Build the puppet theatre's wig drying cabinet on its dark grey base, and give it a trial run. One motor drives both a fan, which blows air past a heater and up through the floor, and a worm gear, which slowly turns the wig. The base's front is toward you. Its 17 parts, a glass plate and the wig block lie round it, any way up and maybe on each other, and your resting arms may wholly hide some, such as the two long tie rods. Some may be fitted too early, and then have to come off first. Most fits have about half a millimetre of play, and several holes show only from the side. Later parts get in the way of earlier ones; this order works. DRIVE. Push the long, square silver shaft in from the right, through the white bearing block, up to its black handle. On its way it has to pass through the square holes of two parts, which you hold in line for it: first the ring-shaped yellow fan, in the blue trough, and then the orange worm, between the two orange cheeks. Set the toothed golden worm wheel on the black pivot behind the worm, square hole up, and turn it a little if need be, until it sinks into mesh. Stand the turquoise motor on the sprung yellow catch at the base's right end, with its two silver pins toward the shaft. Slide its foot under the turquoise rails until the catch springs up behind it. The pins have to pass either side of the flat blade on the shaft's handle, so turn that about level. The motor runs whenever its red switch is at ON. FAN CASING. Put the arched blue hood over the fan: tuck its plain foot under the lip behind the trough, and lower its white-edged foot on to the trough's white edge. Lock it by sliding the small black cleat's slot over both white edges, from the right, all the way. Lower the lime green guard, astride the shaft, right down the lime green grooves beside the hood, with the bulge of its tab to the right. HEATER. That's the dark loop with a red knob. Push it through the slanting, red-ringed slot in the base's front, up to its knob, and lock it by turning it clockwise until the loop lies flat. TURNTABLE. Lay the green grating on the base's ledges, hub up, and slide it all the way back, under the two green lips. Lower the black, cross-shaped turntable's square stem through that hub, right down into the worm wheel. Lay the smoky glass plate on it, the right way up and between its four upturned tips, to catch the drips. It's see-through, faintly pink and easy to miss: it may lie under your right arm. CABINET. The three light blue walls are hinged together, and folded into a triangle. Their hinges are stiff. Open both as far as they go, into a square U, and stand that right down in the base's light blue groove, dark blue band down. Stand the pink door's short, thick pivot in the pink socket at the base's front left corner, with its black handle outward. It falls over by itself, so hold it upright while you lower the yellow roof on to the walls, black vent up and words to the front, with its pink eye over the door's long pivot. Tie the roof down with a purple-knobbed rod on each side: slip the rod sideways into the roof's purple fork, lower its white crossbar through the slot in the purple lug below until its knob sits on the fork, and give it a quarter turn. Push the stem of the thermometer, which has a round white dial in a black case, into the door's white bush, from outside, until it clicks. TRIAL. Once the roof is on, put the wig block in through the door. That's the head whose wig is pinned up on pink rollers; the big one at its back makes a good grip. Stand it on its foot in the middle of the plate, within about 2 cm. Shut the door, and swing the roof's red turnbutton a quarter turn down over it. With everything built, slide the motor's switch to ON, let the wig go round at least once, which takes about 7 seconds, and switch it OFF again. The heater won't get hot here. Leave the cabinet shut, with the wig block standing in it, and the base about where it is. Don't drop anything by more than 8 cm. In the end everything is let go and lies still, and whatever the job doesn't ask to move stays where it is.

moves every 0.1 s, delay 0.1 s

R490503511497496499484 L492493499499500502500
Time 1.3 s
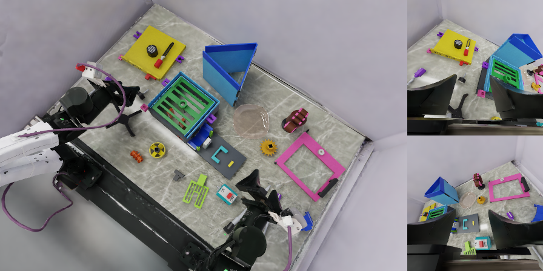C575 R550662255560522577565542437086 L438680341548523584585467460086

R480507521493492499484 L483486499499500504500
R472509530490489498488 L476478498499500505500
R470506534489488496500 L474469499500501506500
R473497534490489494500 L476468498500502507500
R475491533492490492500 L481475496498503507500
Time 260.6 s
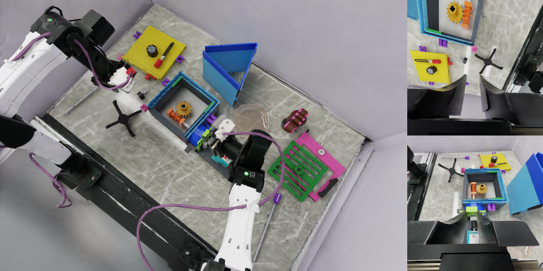C575 R505678294429531563566500575026 L437669330538590481452502412034

R502491503
R501492503
R500494502
R499497500
hold
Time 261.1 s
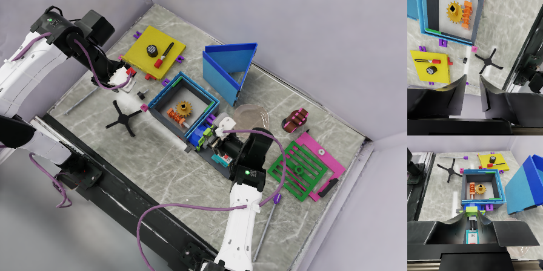C575 R506676295430532564567499574026 L437669330538590481452502412034

hold
R499498500
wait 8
R499499501
R498500501
R498501501
R498502501500501500490
R498504501
R498506500
R497509499
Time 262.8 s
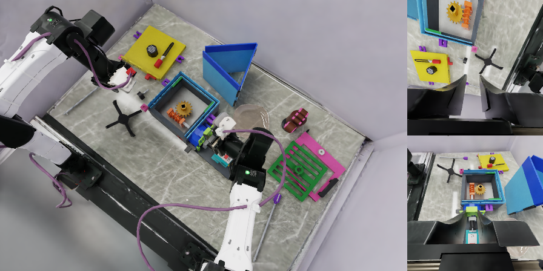C575 R506675296430532564567498574026 L437669330538590481452502412034

R497511499
R497514498
R497516497
R496517496497500501490
R496516496496500501490
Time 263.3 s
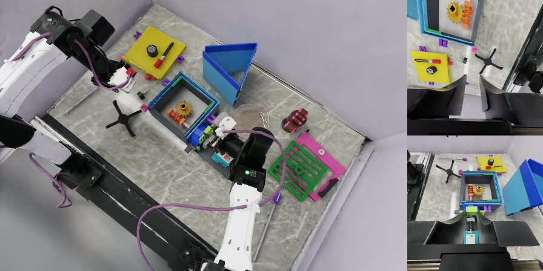C575 R506675296430531565567496574026 L437669330538590481452502412034

R496515496496500501490
R496515496496500501490
R496515496496500501490
R497514496496500501490
R498511498497500501490
R500507500
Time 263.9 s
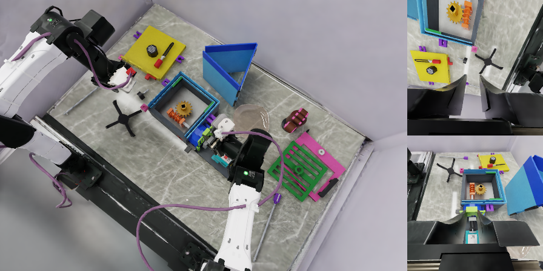C575 R505677295430531564567498575026 L437669330538590481452502412034

R501505501
R501504501
R501502501
hold
hold
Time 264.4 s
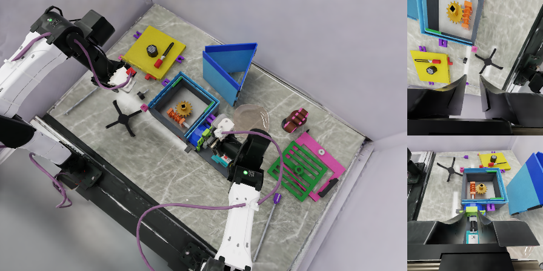C575 R505678295429532563567499575026 L437669330538590481452502412034

R501506500
R501512500
R501517500
R501521501
R502519501
R501515501
R501512500
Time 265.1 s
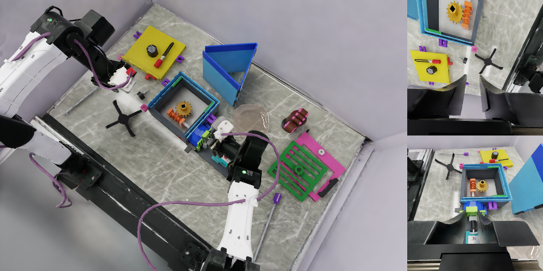C575 R505684295429532563567500575026 L437669330538590481452502412034

R501508500
R502508500
R501509500
R501512500
R502512501
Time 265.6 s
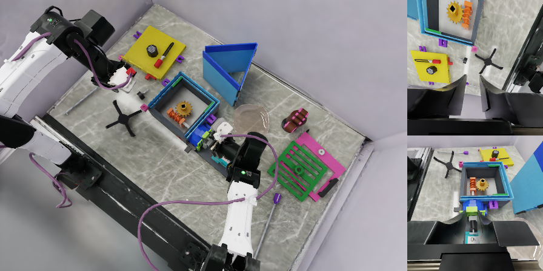C575 R505686295429531563566500575026 L437669330538590481452502412034

R502508501
R502504500
hold
hold
hold
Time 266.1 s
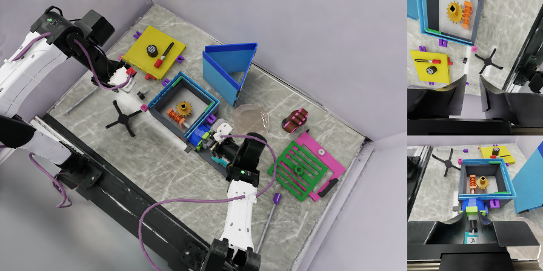C575 R505690295429532563567500575026 L437669330538590481452502412034

hold
R501500500500501500517
R500499501500500500517
R500499501500500500515
R500498501
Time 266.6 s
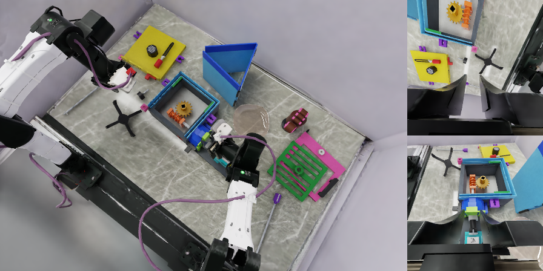C575 R505690295429532563567500574041 L437669330538590481452502412034

R507490495
R514483489
R519476484
R521467482
R514464487504498501500
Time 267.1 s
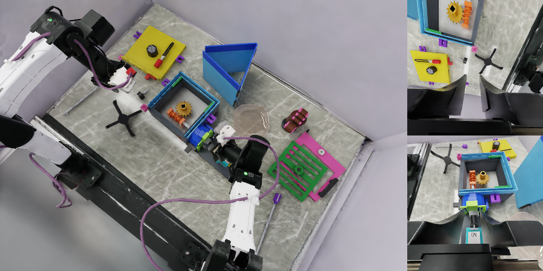C575 R508691292431535563568503573042 L437669330538590481452502412034

R504468493505496501500
R498477495504496501500
R496481497503496501500
R497481499504497501500
R498480500504497501500
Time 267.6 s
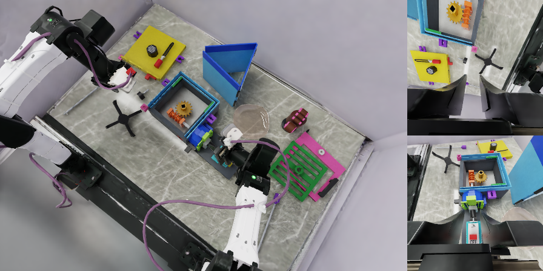C575 R512687290431535564569503573042 L437669330538590481452502412034

R498481501504497501500
R499485500504498501500
R499492499
hold
R500504499
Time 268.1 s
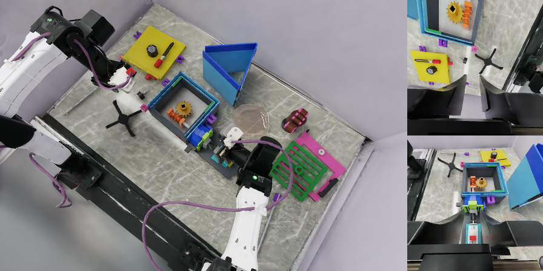C575 R511681290429531563566499575042 L437669330538590481452502412034

R501505500
R501505500
R500505500
R500505500
R500505500
R501505500
R501505500
R501505500
R500504500
R500503500
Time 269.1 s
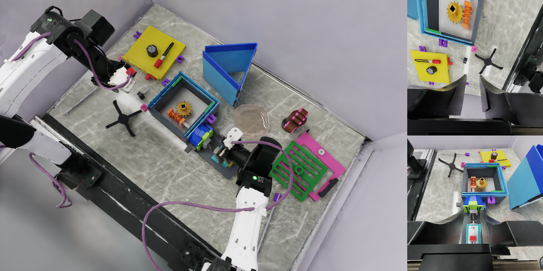C575 R511681290428530563566499575042 L437669330538590481452502412034

R500503500
R501503500
R501503500
R501502500
hold
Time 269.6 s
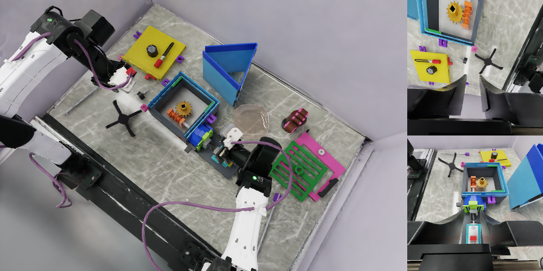C575 R511682290428530563566499575042 L437669330538590481452502412034

hold
hold
hold
R513503497497504499528 L502506508501492497532
R526506493495507498528 L505512516502485494532
R538510489493511497520 L507515519502481492522
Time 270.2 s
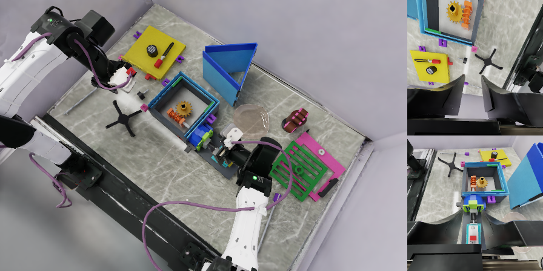C575 R512682290429531563567500574059 L437670331539590481454501411054

R545511487492512496500 L509511523503479490500
R545510487493512495500 L512506524504479488500
R544509487493511495500 L513504524505480487500
R545507488494511494500 L513505523504480487500
R546505489494511494500 L513504524504480487500
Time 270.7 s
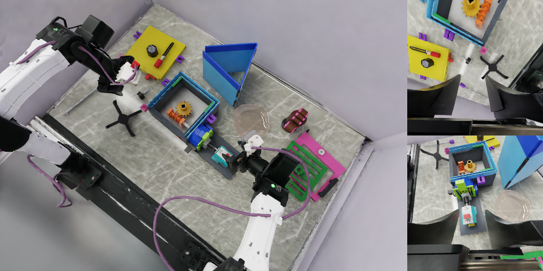C575 R528688284441539571578507562069 L438677336547588492474505403066

R532502493496507494500 L512500519504485489500
R532502492495507495500 L512500520504485489500
R535503492495508494500 L512500521505484489500
R543504490494510494500 L511503522505482488500
R535502492496508495500 L510500519504486490500
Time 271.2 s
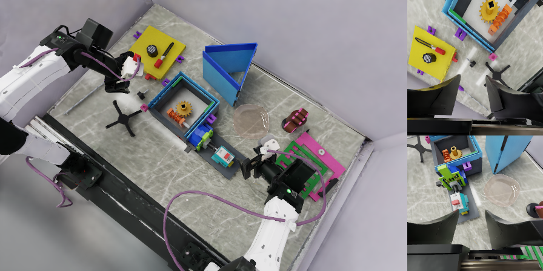C575 R542691280452547574586508551069 L440682341554584503493508401066

R536502491495508495500 L510499521505485490500
R536502491495508495500 L510498524506484489500
R542503490494510494500 L509503525505481489500
R533501492495507495500 L506500522505485491500
R536502490495508495500 L507497525506484491500
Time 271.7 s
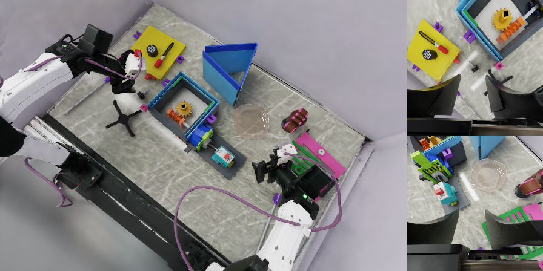C575 R556695276464553576592509538069 L442686345559580512510508401066

R537502491495508494500 L507497527507482491500
R543503489494510494500 L506501528507480490500
R533501492495507495500 L505499524507484492500
R537501491494508495500 L506497526508483491500
R538501490494509495500 L507495529508482491500
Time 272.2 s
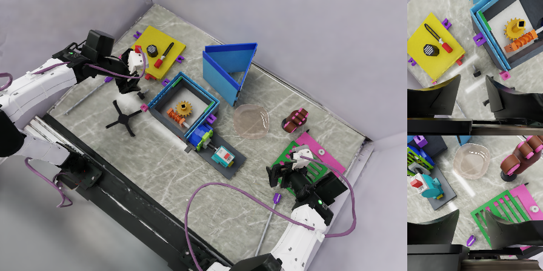C575 R568698272474559576596508527069 L444690349561576521525507403066

R545503489493510494500 L507498530508480490500
R533501491495508495500 L506496525507484492500
R536501489494509496500 L507499527507482491500
R537501489494510496500 L507502530507479490500
R537500491494509496500 L507505529507480490500
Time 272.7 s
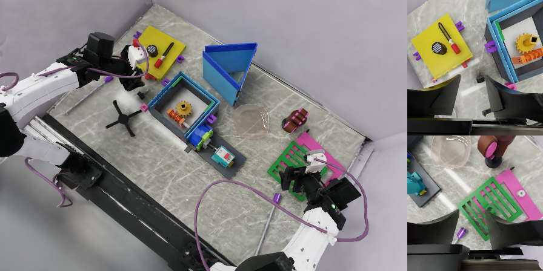C575 R581701267485565574599505515069 L445692355561571534541508409066

R535501491494509496500 L508509532506477489500
R533501489494509497500 L510509535507474487500
R523498493496507497500 L512510537508472486500
R515495496497504498500 L511508537508472486500
R507493498 L510502533508476488500
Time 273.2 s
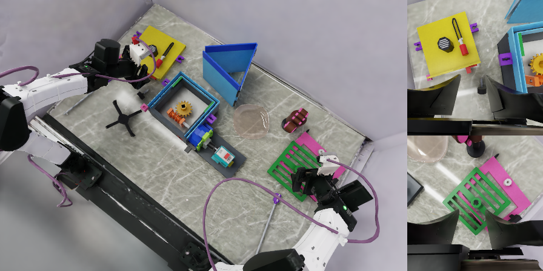C575 R593704264495571571600503504069 L447699363556565552565505424066

R506492500 L508497531509479488500
R505492501 L507494527509481489500
R504492501 L506496524508483490500
R504493501 L506498520507485491500
R502496500 L505497517506488493500
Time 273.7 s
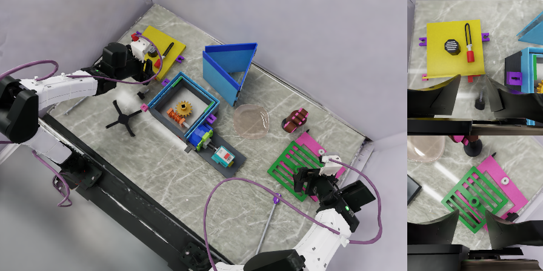C575 R594703264496571570600502503069 L449702369549558564579501438066

L504497516506489493500
L504497515506489493500
L504497516506489493500
L504497514506490494500
L503495512505492495500
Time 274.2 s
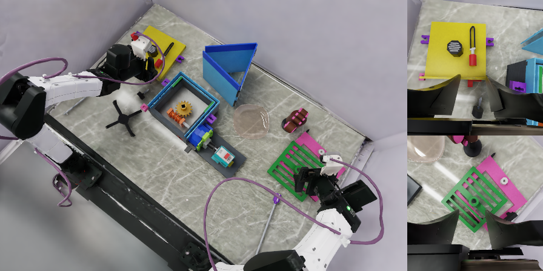C575 R594703264496572570600502503069 L450704372545556570584499446066

L503493510505494496500
L503492509505495496500
L503492509505496496500
L504492509505496496500
L504493507505497497500
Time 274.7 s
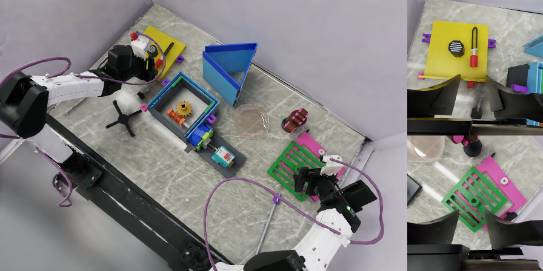C575 R594703264496572570600502503069 L450705374543555572586498450066

L503494505504498498500
L501495504503499498500
L500498502
hold
L498503499
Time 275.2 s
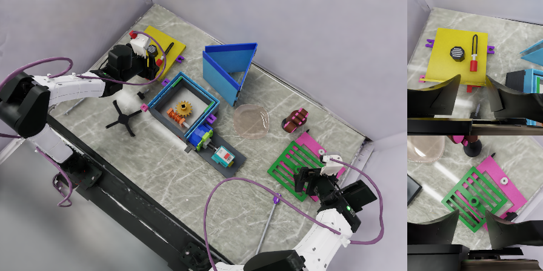C575 R594703264496572570600502503069 L451702375543550575587497451066

L497504498
L498503499
L498502499
hold
hold
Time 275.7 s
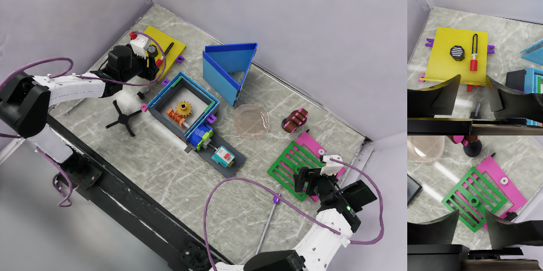C575 R594703264496572570600502503069 L451703375543550575587497451066

L504505505500501501478
L508509512500501502478
L511512518500501502485
L513506523502502501500
L512495521504502500500
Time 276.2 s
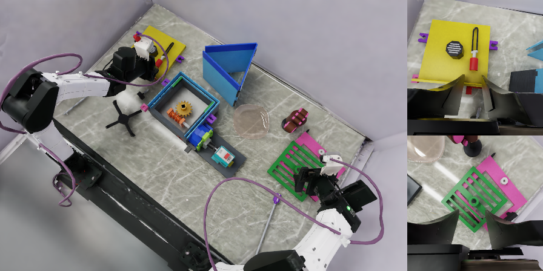C575 R594703264496572570600502503069 L452708376542554573587498451044

L511493518505502499500
L509494515506502499500
L509496514505502499500
L507494513505501500500
L507492513505501499500
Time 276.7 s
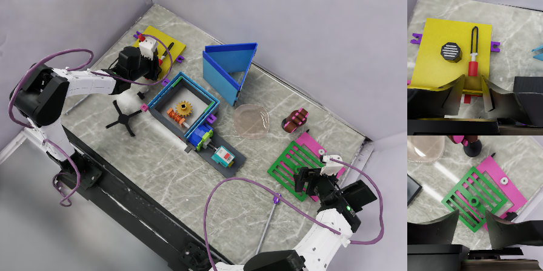C575 R594703264496572570600502503069 L454713379542554573587498451044

L507491513506501499500
L508492513506502499500
L507495512505502499500
L506496511504502500500
L505496509503501500500
